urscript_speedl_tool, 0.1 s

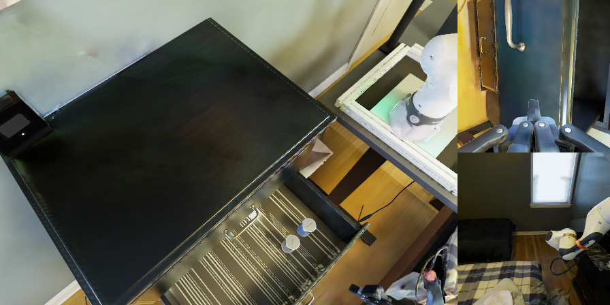R 330 865 23, -61 66 44, -45 -75 49, 0. Camera 616, -1 89 45, 100 1 0

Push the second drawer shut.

speedl(in_tool([-0.020, -0.077, 0.094, -0.34, 0.07, -0.08]), a=5)
rq_move(255)
